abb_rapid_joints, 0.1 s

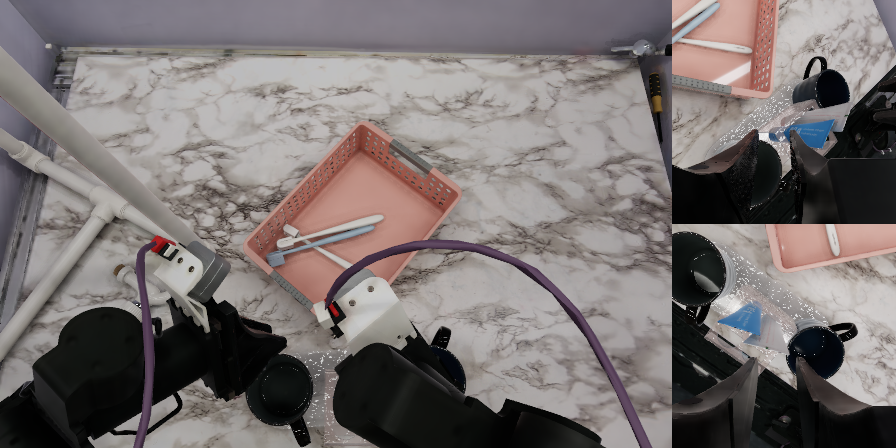R joints 61 77 81 -62 15 17, 168 -54 230, 45 34 -83, 64 -76 4, 30. L joints -37 53 47 -21 14 -28, 209 79 221, 53 -71 -46, -49 -71 51, 24. Camera 148 0 756, 34 1 -94, 2 -100 0
T_ROB_R: MoveAbsJ [61.5,77.1,80.8,-61.8,14.6,17.1], vmax, fine, tool0;
T_ROB_R: g_MoveTo 30.2;
T_ROB_L: MoveAbsJ [-37.3,53.2,46.5,-21.1,13.9,-28.0], vmax, fine, tool0;
T_ROB_L: g_MoveTo 23.9;

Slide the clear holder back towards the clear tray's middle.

T_ROB_R: MoveAbsJ [65.9,77.7,82.6,-64.2,25.7,30.7], vmax, fine, tool0;
T_ROB_R: g_MoveTo 29.6;
T_ROB_L: MoveAbsJ [-33.0,53.6,49.8,-14.1,18.3,-31.3], vmax, fine, tool0;
T_ROB_L: g_MoveTo 24.2;
